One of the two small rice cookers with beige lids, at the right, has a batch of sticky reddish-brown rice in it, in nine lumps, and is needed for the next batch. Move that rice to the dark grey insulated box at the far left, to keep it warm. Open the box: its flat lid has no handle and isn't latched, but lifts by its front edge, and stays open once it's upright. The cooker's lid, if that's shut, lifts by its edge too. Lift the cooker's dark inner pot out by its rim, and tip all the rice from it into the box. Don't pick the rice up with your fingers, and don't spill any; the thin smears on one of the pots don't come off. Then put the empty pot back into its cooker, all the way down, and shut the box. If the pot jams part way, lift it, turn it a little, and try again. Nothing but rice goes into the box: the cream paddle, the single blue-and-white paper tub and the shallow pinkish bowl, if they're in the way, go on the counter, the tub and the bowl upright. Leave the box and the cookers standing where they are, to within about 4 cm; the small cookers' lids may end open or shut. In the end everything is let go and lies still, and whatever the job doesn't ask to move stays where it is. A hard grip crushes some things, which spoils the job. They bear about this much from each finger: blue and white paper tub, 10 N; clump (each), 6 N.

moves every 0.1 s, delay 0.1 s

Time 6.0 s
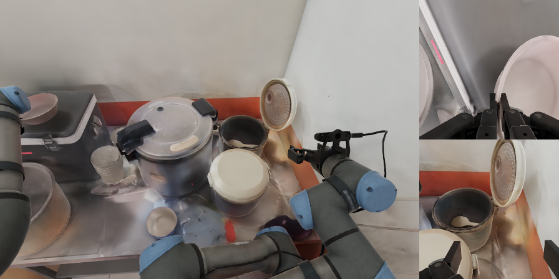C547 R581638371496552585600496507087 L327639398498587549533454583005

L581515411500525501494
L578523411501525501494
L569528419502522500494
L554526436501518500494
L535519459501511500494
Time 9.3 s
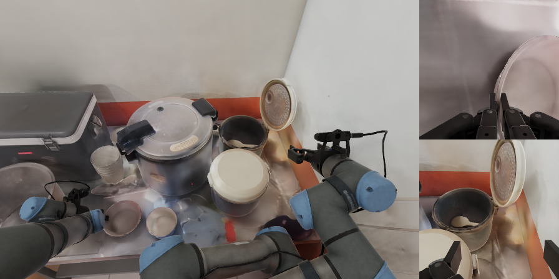C547 R581638371496552585600496507087 L388740350541588526590456507005

hold
hold
hold
L500501500500500500529
L500500500500500500529
L500500500500500500529
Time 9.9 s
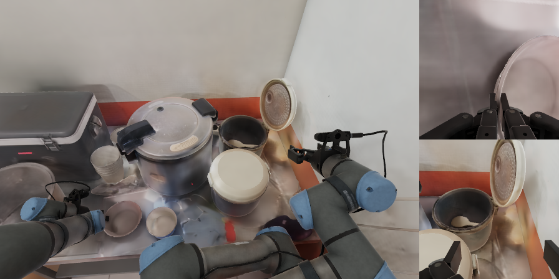C547 R581638371496552585600496507087 L388741349541588526590456507005

L500500500500500500519
L500500500500500500507
hold
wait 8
L495490497
L490481495
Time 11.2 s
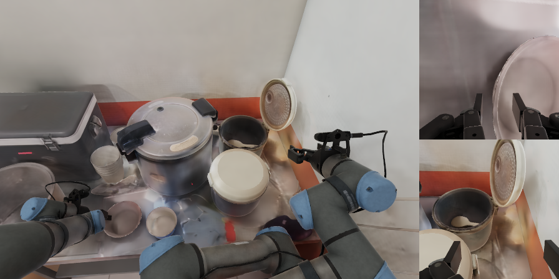C547 R581638371496552585600496507087 L388741349541588525590456507034

L487471495
L488470496
L493463498501500500540
L497458500500500500540
L495452505499493500540
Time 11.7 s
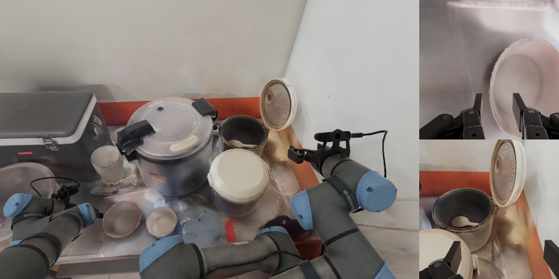C547 R581638371496552585600496507087 L384727347541588525590456507041

L490450510497487500540
L486449513497483500529
L486449514497483500517
L486449513497483500505
L486449513496483500500
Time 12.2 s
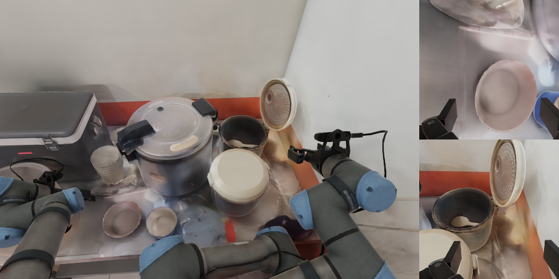C547 R581638371496552585600496507087 L380707351536589529587457525087

L487449513496483499500
L487449513497483499500
L487449513497483500500
L486449512497483500500
L486449513496483500500
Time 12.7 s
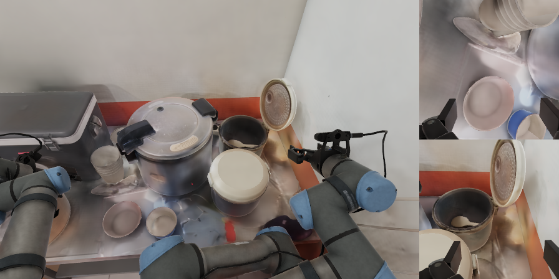C547 R581638371496552585600496507087 L373684356528590533576458550087

L486449513497483500500
L491468508498490500500
L497488503499496500500
hold
hold
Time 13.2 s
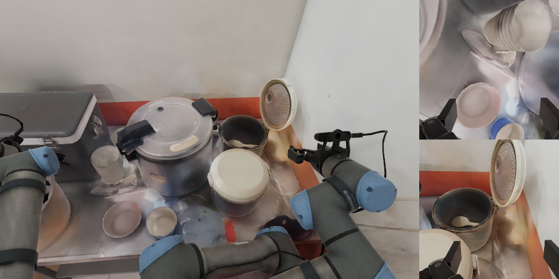C547 R581638371496552585600496507087 L368666360522592534564460566087

L497497505500498500500
L489492515498494500500
L476485529496488499500
L464481543495483499500
L454479553494478499500
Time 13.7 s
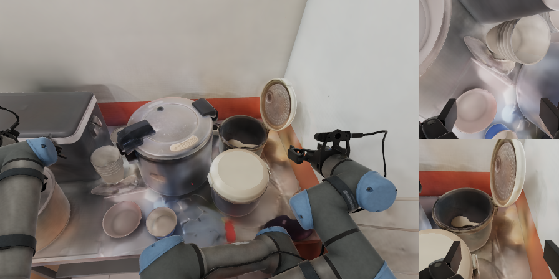C547 R581638371496552585600496507087 L363663367519592533557462573087

L448480560493475500500
L443484564493473500500
L441489564494472500500
L442495561495473500500
L447499554496475500500
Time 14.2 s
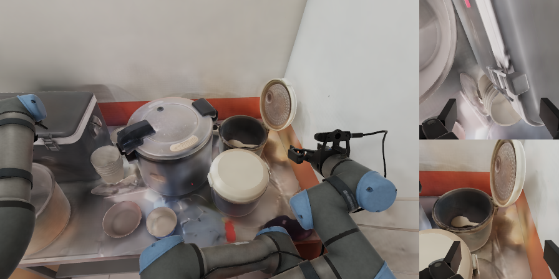C547 R581638371496552585600496507087 L337655394507595529522470593087

L455503545496478500500
L465504534497483500500
L478504521498489500500
L490502509500496500500
L497501502
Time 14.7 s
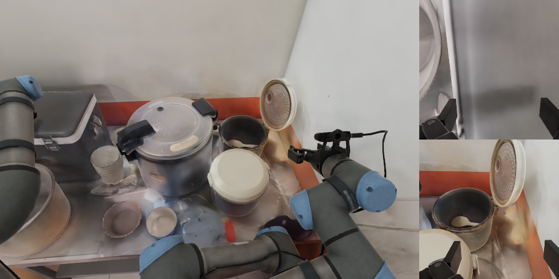C547 R581638371496552585600496507087 L320655410499597526496474597087

hold
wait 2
L500501500
L500502500
L500503500
L500503500500499500500
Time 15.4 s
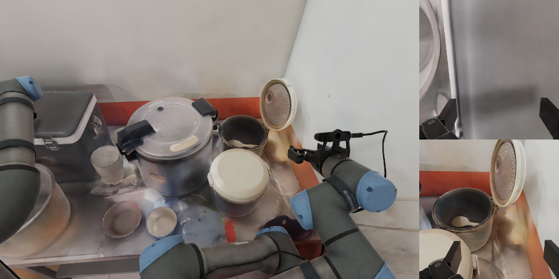C547 R581638371496552585600496507087 L319656410499597526496474597087

L500503499
L500503499
hold
L500500500
L500501499
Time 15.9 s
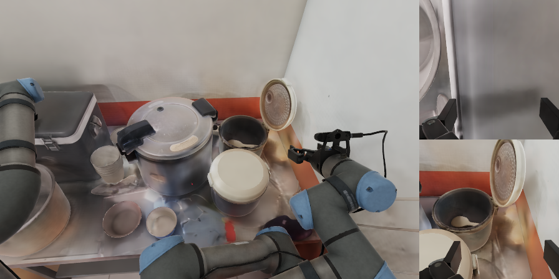C547 R581638371496552585600496507087 L319658410499597526495474597087

hold
L500502499
L500501499500499501500
L500501499
L500500499
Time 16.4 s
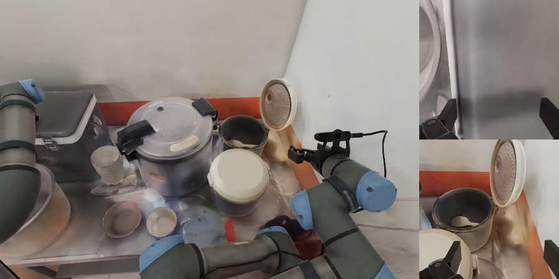C547 R581638371496552585600496507087 L319659410499597526495474597087

L500501500
hold
L501501500
L501501500
L501501500
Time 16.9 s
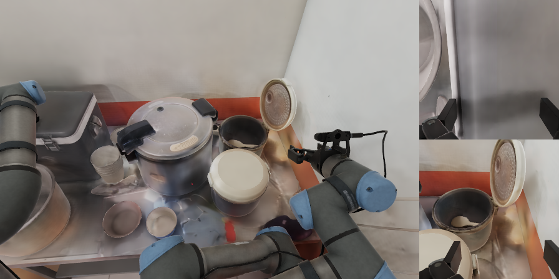C547 R581638371496552585600496507087 L319660410498597525494475597087

L500501500
hold
L500501499
L500501499
L500501499
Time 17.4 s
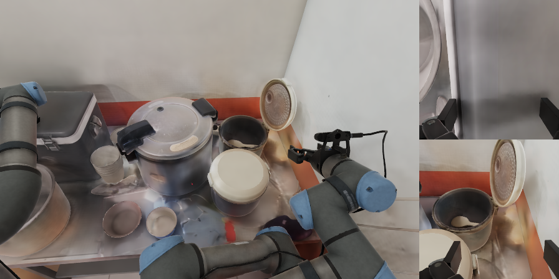C547 R581638371496552585600496507087 L319661410498597525494475597087

L500500500
L500501500
L500500500
hold
L500499499
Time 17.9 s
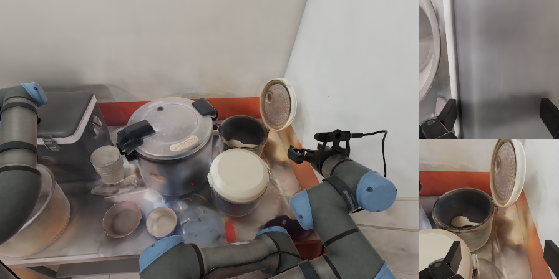C547 R581638371496552585600496507087 L319661410498597526494474596087

L500498499
L500497499
L500497500
hold
hold
L500499503
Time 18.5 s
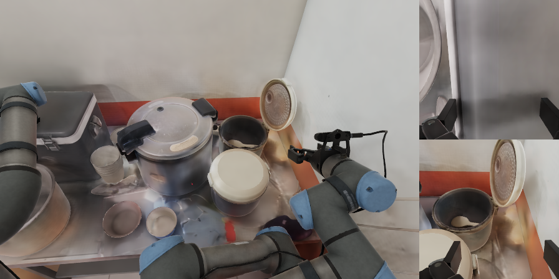C547 R581638371496552585600496507087 L319661410498597525494474597087

L500498507
L500496508
L500493507
L500488504502500500500
L500484504505500500500
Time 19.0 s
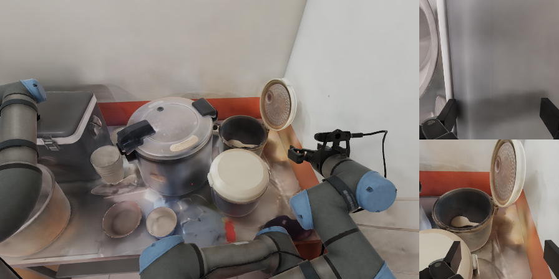C547 R581638371496552585600496507087 L319659412498597525494475597087

L501483503510500500500
L501481502515500500500
L501482501520500501500
L501482501522500501500
L501484500523500501500
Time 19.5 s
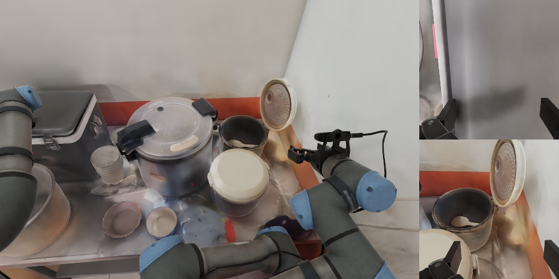C547 R581638371496552585600496507087 L319653412497590544494456590087

L501484500523500501500
L501485499523500501500
L501484499522500501500
L501485498522500501500
L501485498523500501500
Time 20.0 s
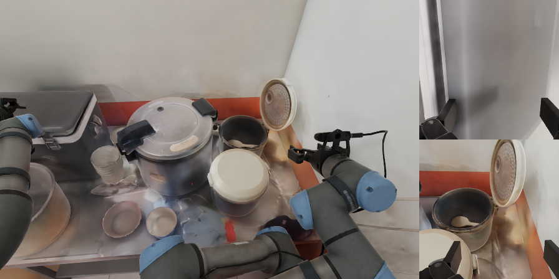C547 R581638371496552585600496507087 L319647412495569572495428569087

L501485498523500501500
L501485498523500501500
L501487498522500500500
L500488497522501500500
L500487498522501500500
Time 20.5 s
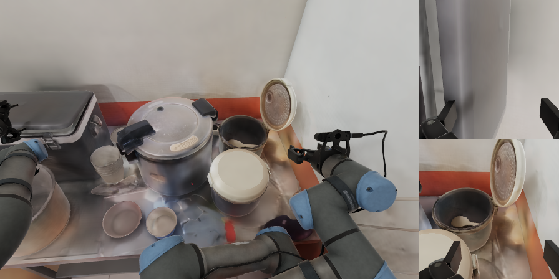C547 R581638371496552585600496507087 L319640411494539592497408538087

L500485499522500501500
L501484502520500501500
L501482503518500501500
L502480508511500500500
L502477512505500500500
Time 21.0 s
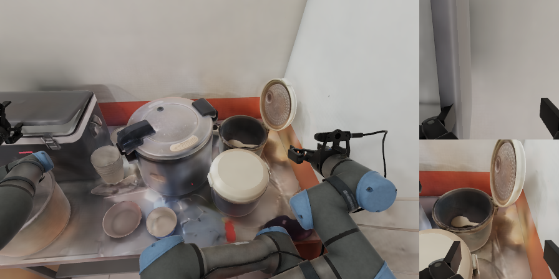C547 R581638371496552585600496507087 L319633411493508599500400508087

L505474516
L507470516
L511468517
L512467518
L515465520
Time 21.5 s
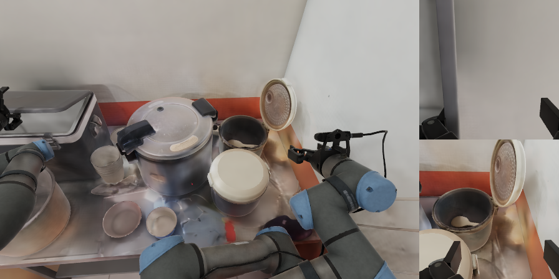C547 R581638371496552585600496507087 L321622418493506600500400506087

L517463523
L520462527
L521463529
L523465533
L523467536
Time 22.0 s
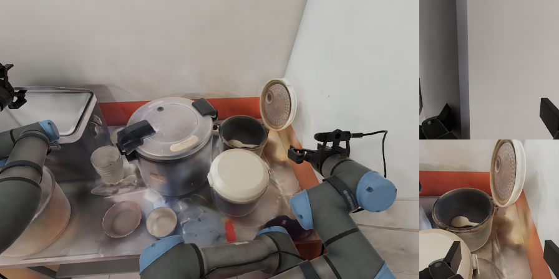C547 R581638371496552585600496507087 L328606430493506600500400506087

L523470540
L522473541
L517481531
L512488521
L507493514
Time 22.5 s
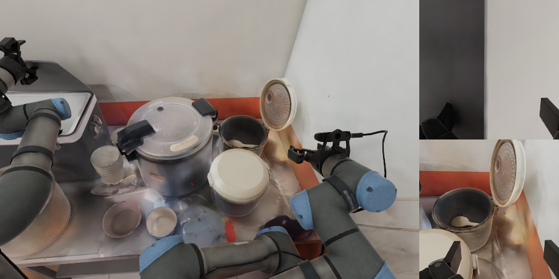C547 R581638371496552585600496507087 L336594447493505600500400505087

L508493514
L507493513
L508493513
L507494512
L506495513
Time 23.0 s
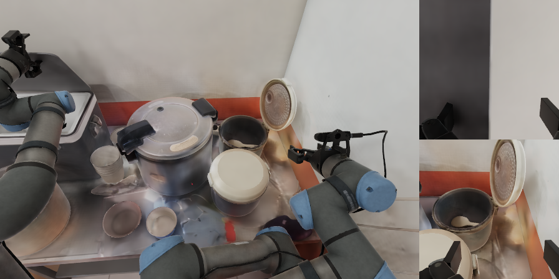C547 R581638371496552585600496507087 L339590453493505600500400505087

L506495514
L506495515
L507495515
L506495515
L506495515
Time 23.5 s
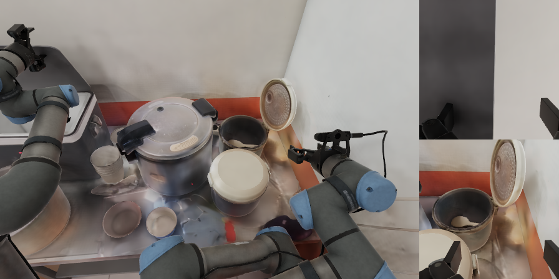C547 R581638371496552585600496507087 L341588459493505600500400505087

L505496513
L505496514
L505497515
L505497516
L505497516
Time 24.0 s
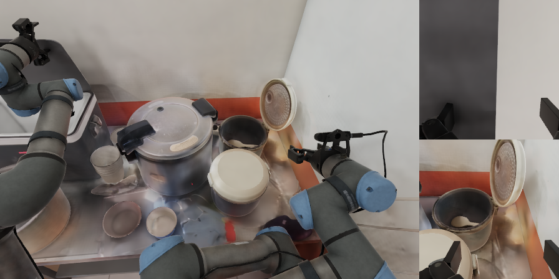C547 R581638371496552585600496507087 L343585465493505600500400505087

L505497516
L505497516
L504498514
L504498514
L504499515
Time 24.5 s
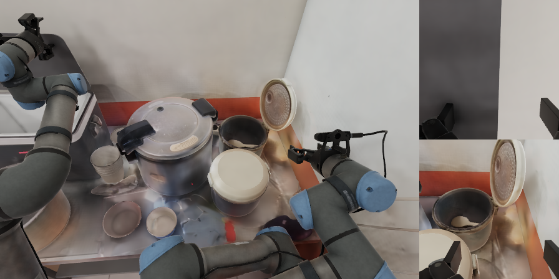C547 R581638371496552585600496507087 L345584472493505600500400505087

L504499517
L503500517
L503500517
L503500513
L503500513
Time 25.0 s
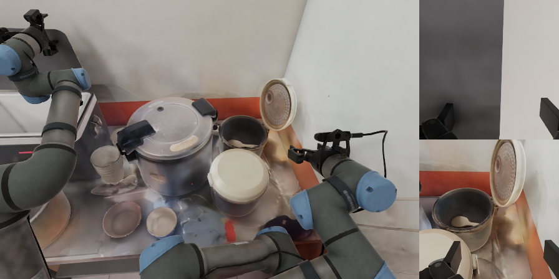C547 R581638371496552585600496507087 L346583479493505600500400505087

L503500514
L503500517
L503501517
L503501517
L502501513
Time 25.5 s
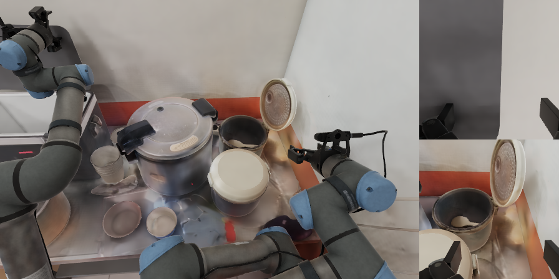C547 R581638371496552585600496507087 L346582485493505600500400505087

L502497507
L501494503
L501484493
L501478485
L501471477
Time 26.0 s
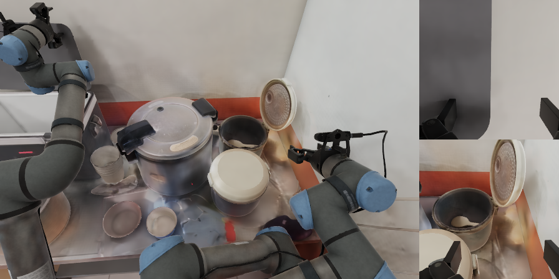C547 R581638371496552585600496507087 L347579487493506600500400506087

L501469475
L500480483
L500491492
hold
hold
